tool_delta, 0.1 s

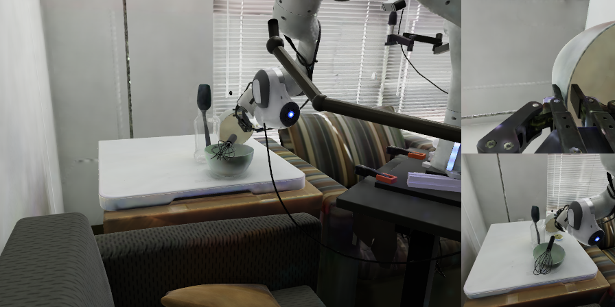R 23 269 1424, -43 15 89, 7 99 -13, 17. Camera 405, 0 28 96, 100 -1 0

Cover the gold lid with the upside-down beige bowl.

R501519480497501500503
